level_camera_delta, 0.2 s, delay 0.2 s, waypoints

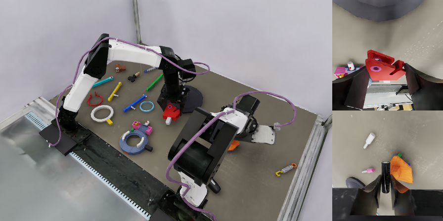R 264 690 519, 42 84 35, -23 47 -85, 18. L 27 698 653, 13 99 2, 94 -12 -32, 70. Camera 776, 0 73 68, 100 1 0

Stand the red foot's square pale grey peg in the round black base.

R480470570523491501482 L502494512505507491459
